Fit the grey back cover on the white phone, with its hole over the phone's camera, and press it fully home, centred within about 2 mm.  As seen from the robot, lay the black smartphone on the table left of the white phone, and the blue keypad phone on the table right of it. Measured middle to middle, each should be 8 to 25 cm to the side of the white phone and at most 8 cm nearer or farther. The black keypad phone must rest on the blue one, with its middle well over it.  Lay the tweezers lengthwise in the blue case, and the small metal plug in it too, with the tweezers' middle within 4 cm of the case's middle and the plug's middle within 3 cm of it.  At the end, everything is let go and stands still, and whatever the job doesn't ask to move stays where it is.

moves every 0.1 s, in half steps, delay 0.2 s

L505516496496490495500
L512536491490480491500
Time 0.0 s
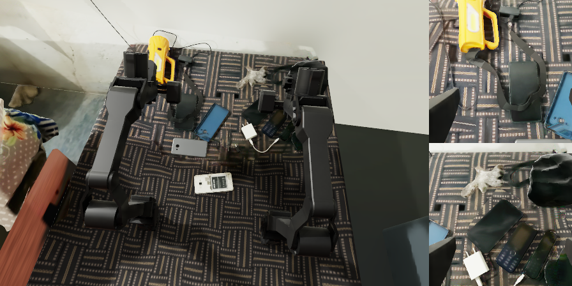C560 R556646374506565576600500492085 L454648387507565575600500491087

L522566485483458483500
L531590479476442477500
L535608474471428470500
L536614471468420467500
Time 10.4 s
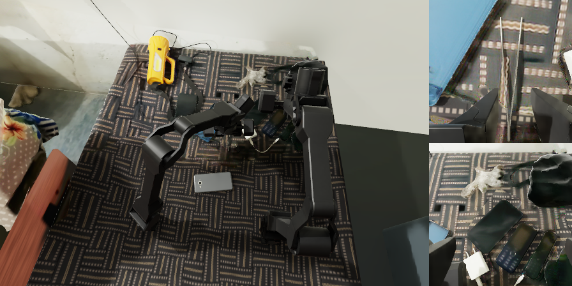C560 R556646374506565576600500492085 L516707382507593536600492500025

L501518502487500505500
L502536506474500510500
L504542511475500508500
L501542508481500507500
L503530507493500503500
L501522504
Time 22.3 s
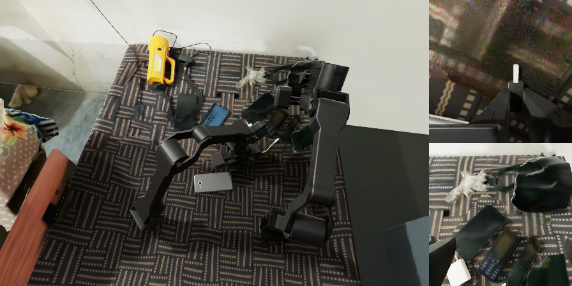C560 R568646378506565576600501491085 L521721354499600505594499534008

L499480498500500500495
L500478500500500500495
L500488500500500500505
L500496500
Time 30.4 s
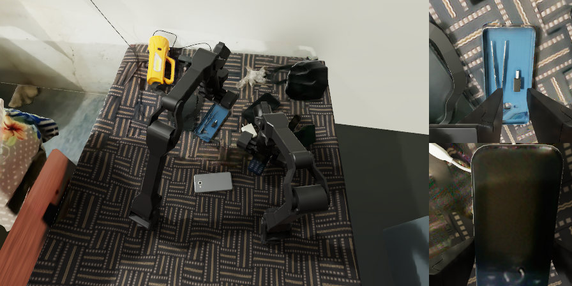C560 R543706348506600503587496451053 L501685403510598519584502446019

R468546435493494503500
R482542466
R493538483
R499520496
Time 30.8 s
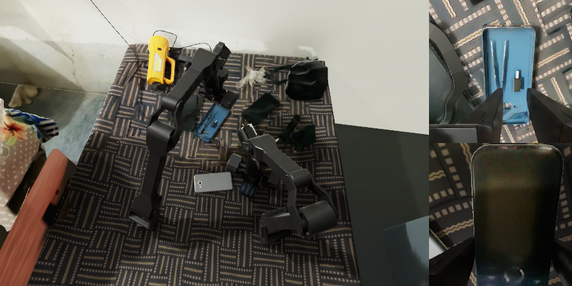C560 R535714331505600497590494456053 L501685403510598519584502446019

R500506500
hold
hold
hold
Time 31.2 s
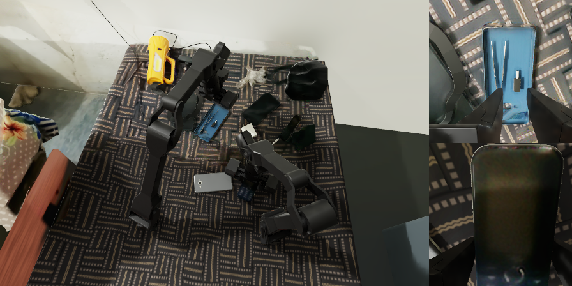C560 R535718330504600497590495457053 L501685403510598519584502446019

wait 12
R499510503504500500500
R499522503508502503500
R500522500505500502500
R501514497
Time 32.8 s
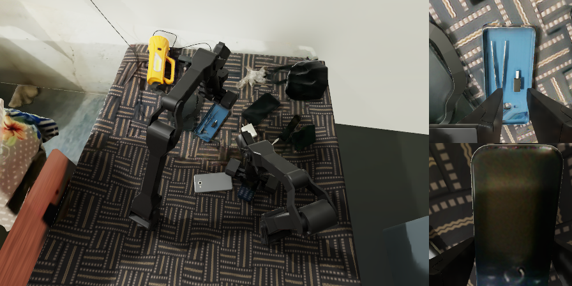C560 R535719330504600498590496456053 L501685403510598519584502446019

R499508498500500500519
R499504498500500500519
R499502498500500500512
hold
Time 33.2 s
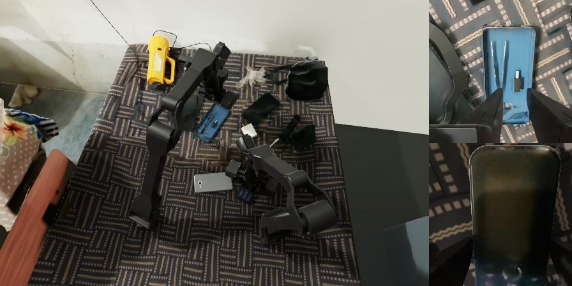C560 R535721330503600501590497456067 L501685403510598519584502446019

R503484501
R504468505
R525458531504504499500
R544460554505504496500
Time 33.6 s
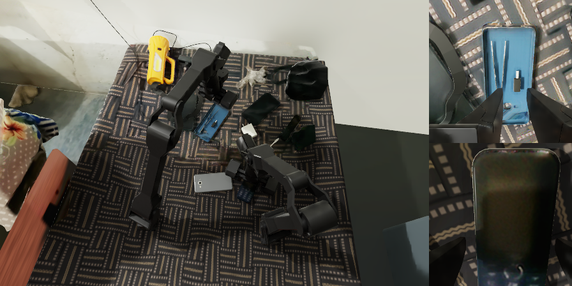C560 R535720331503600501590497456070 L501685403510598519584502446019

R567458583510508492500
R577458599509508490500
R586460606509510490494
R586464604509508490494
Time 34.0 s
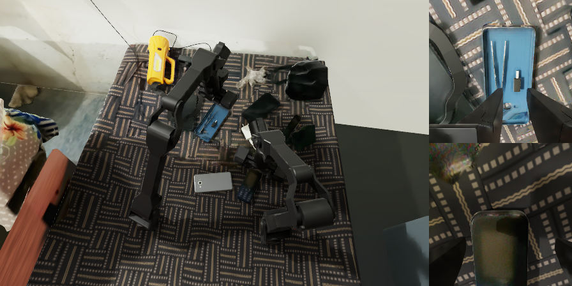C560 R545711343507600505587496452070 L501685403510598519584502446019

R584464607509510490488
R584464607509510490495
R585464608511510489488
R584468607511508489500
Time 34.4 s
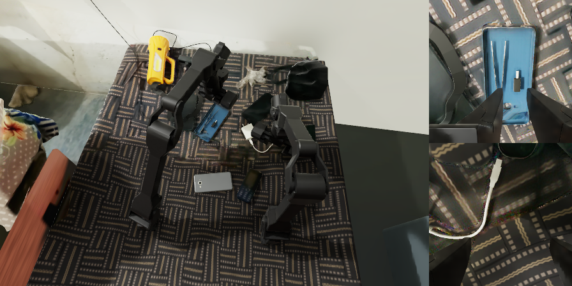C560 R562704365514599510584494445055 L501685403510598519584502446019

R576474597509508490495
R568482585505508492500
R549490558504506494500
R532494539503504497500
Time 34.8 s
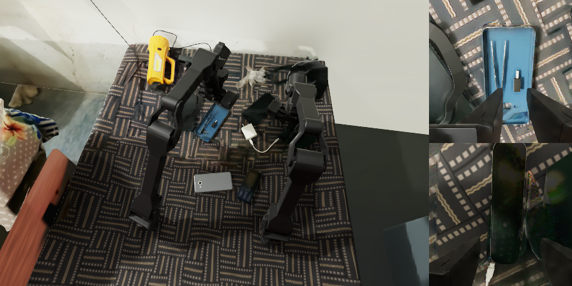C560 R578699386521597516580492440047 L501685403510598519584502446019

R514498518
R505500507
hold
hold
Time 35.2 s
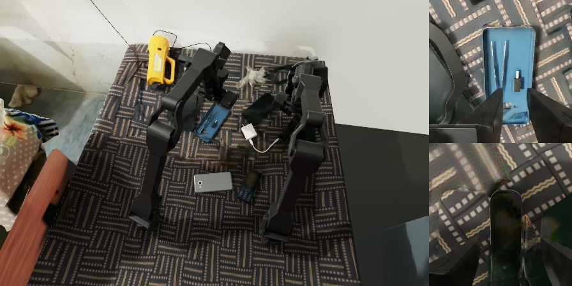C560 R583698393523596517578492438047 L501685403510598519584502446019

hold
R499520496496500506500
R498542494489500511500
R499552496487500511500
R500548500491500510500
R503534501496500506500
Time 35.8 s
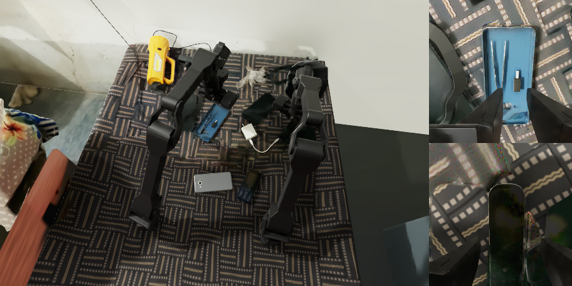C560 R583703392519597512578492438047 L501685403510598519584502446019

R503526501
R501510504500498500494
R501506502500498500494
R500500500500500500489
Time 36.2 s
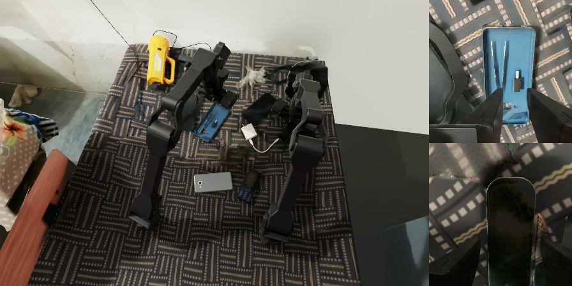C560 R583709392516598509578494438046 L501685403510598519584502446019

R498500501500500500489
R502502499500500500489
R499502498500500500489
R499492496500500500494
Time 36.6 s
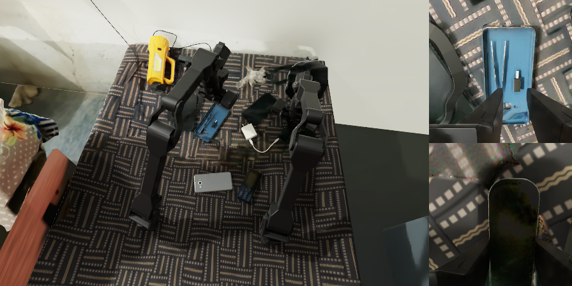C560 R583710392516598509579493438031 L501685403510598519584502446019

R497484497500500500494
R497480499500500500494
R496476501500500500505
R498486501
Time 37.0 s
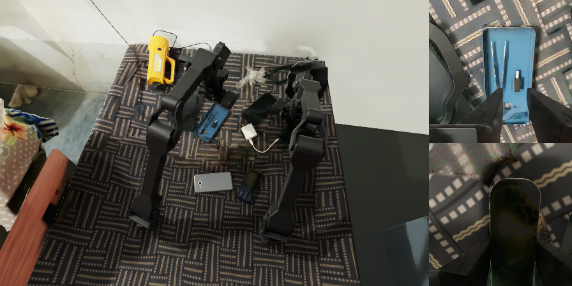C560 R583708392515598509579493439030 L501685403510598519584502446019

R498494501
hold
hold
hold
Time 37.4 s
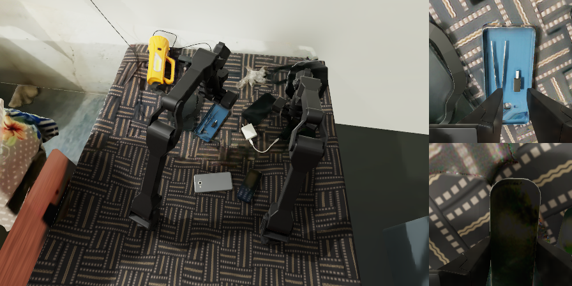C560 R583706392515598509579493439030 L501685403510598519584502446019

R490494487
R477492475501498502500
R456492446497494503500
R439494427496492506500
R424500405492490507500
R417506397492488507500
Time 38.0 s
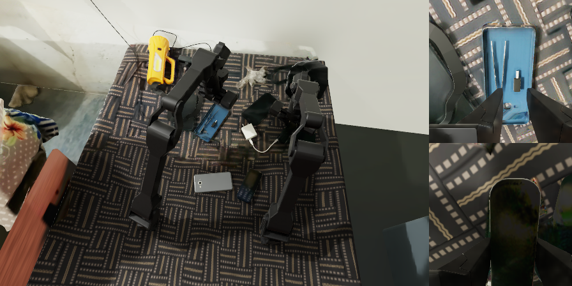C560 R577705384514599508580493441030 L501685403510598519584502446019

R413510392492488507500
R412514395494488507500
R413516392494490507500
R413518392492490507500
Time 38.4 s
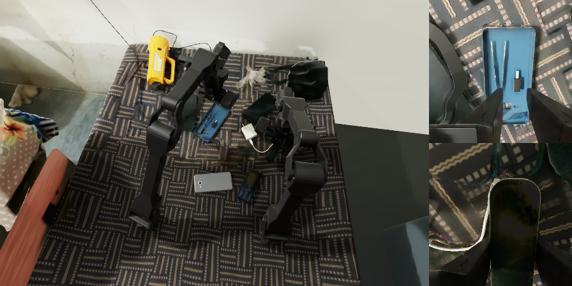C560 R560705363509599504585494448030 L501685403510598519584502446019

R418524399492490507500
R423530408494490507500
R441536431496492506500
R460536451498494505500
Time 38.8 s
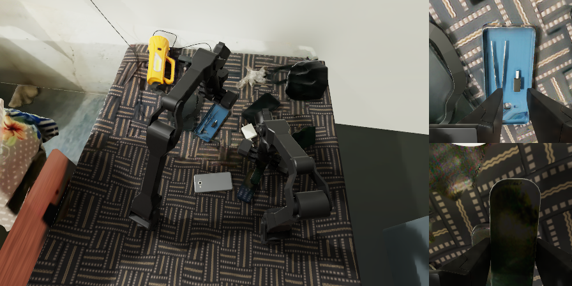C560 R544709342505600500589496454030 L501685403510598519584502446019

R481532478
R495528493
R501518502
R500514500
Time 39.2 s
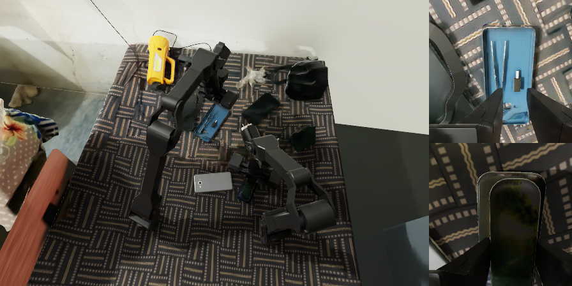C560 R537716334502600499590497457030 L501685403510598519584502446019

R500508500500500500519
R499504498500500500519
R499500498500500500512
hold
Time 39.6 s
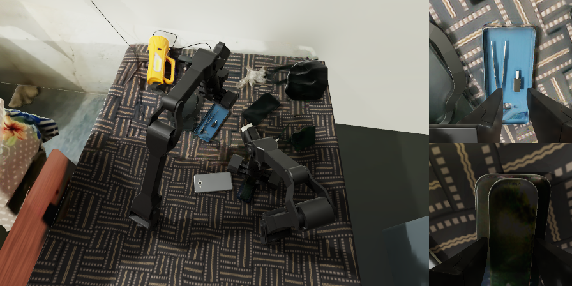C560 R537718334502600499590498457043 L501685403510598519584502446019

hold
hold
hold
hold
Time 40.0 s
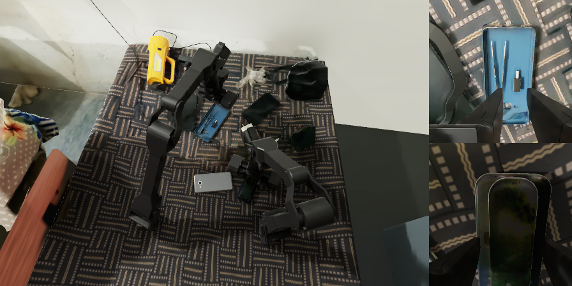C560 R537718334502600499590498457047 L501685403510598519584502446019

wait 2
R501484504500498500500
R503468507
R516462541506482498500
R529466568512466498500
R542468602517450495509 L513506506502504495500
R552470617519444495509 L525512514505508490500
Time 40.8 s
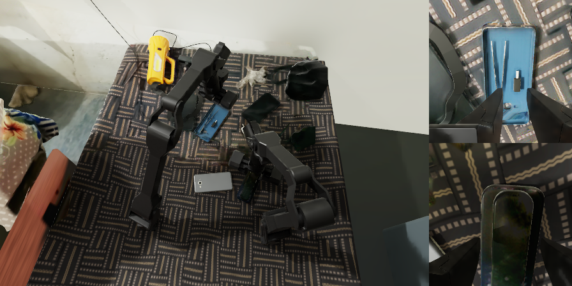C560 R538712339502600501593498464047 L501685403510598519584502446019

R555472629521438494516 L550522523508516482496
R554476627521436494509 L568528531510522477500
R552478628521436494517 L591536540514530469492
R552478628521436494509 L602542546516534464500
